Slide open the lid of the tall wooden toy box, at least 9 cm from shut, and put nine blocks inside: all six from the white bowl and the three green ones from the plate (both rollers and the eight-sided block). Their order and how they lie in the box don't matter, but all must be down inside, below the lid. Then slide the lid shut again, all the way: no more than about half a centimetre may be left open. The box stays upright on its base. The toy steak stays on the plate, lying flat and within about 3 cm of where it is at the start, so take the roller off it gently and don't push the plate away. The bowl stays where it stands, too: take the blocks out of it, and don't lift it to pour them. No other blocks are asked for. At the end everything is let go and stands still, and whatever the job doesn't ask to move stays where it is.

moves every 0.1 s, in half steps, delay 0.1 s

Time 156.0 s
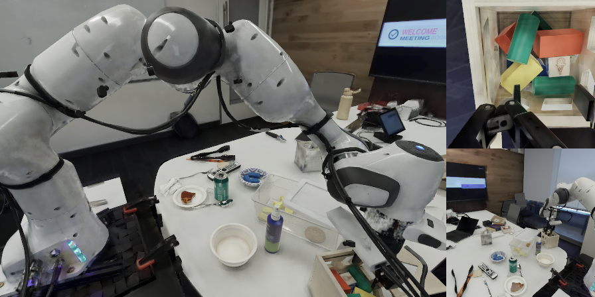C528 R583634332502600500484501599059e480510354

R484404511501498506460
R490424512499498508460
R489458504497498509463
R487482498496498509473
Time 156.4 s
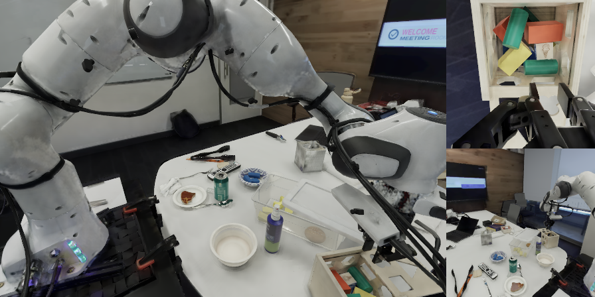C528 R583619334503600502484498599023e476502354

R486496492493500507483
R486500490493500507493
R486500490495500507500
R488498492495500507500
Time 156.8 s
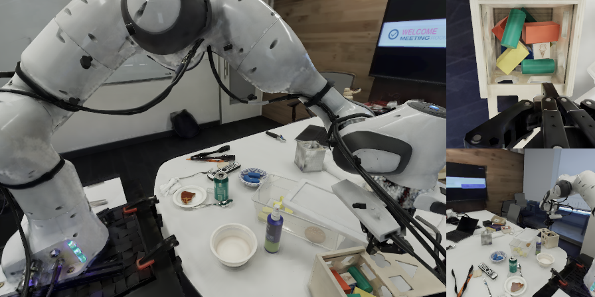C528 R583618335503600502483499599001e476501355

R491496494495502507500
R495496497
R500494500
R504496501
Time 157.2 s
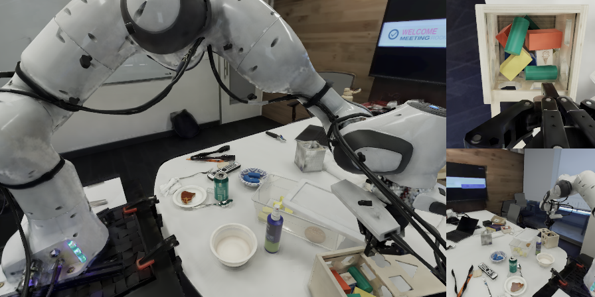C528 R581618334500600500483500599001e476500355

R506498501
R504500501
R504502499
R502504500
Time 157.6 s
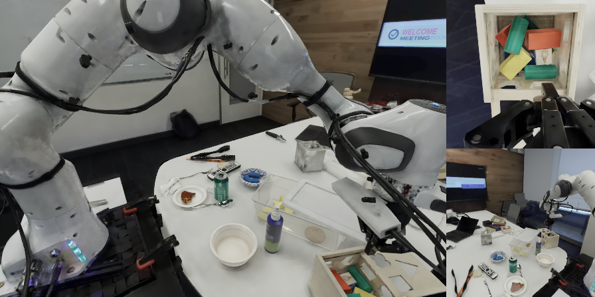C528 R581618334499600500484500599001e476500355

R502504500
R502504498
R502504498
R502504498
R502504498
R502504498
R502504500
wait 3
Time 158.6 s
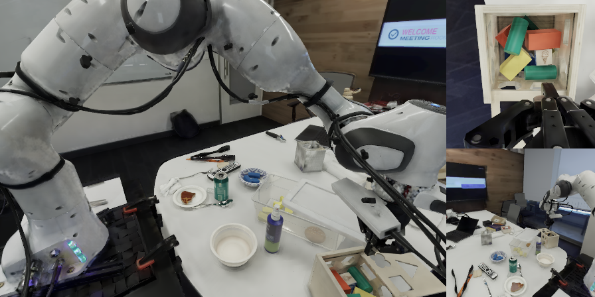C528 R581618334499600500484500599001e476501355

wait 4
R520500500501500496500
R541500503503502491500
R575502509506506475500
R602504514507510458500
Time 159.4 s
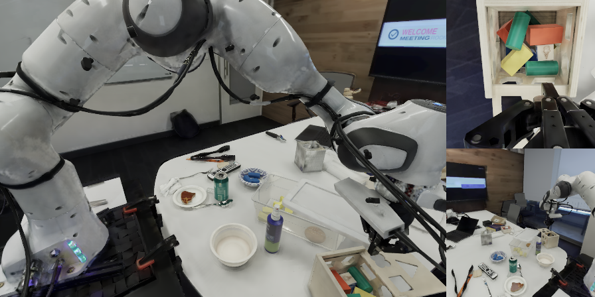C528 R586617334503600499484501599001e477502354

R611508519511514445500
R605510520511516439500
R595508518511514437500
R582506514509512437500
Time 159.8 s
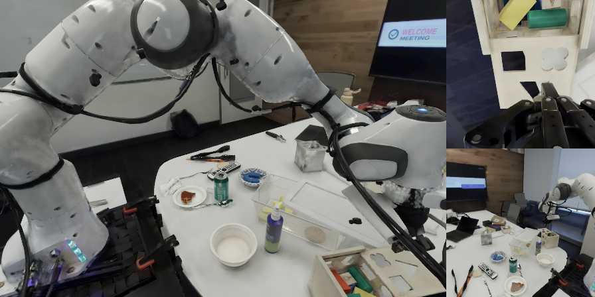C528 R601618336527596501491501600001e478506353

R577506509506512442500
R576506505504512444500
R580510504502510453500
R586512505501508459500
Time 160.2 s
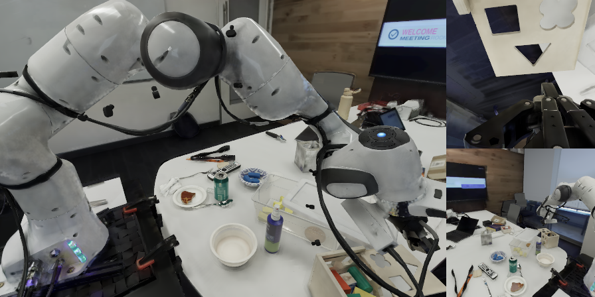C528 R613619338553585502497500600001e481512351

R588522503499506472500
R588530503498504480500
R574542503500504486500
R560554506498502490500
